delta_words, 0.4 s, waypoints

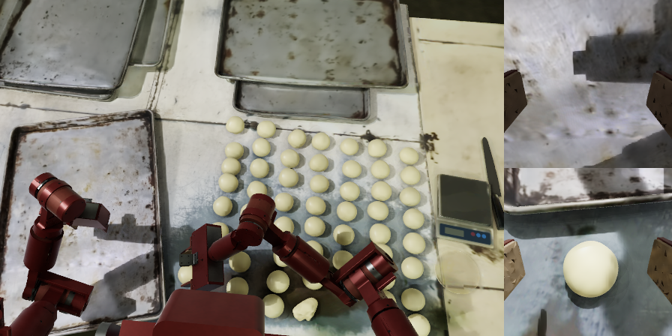R -148 1033 248, -56 83 -5, -8 1 100, 74. L -421 1050 367, -1 100 4, 100 1 -10, 74. Camera 1114, 2 89 46, 100 -2 0

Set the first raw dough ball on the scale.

R left 2 down 24 away 5 ccw 1 open 1
